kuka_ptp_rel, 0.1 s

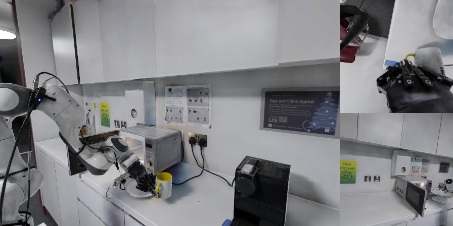R joints -52 -7 29 -146 -76 144 115, 435 -291 86, 12 -73 -67, 97 22 -7, 10. Camera -101 -770 560, 80 58 -14, 58 -81 -2

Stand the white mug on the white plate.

PTP_REL {A1 2.38, A2 -0.61, A3 1.79, A4 -0.26, A5 3.10, A6 -2.34, A7 0.65}
GRIP(0.4)
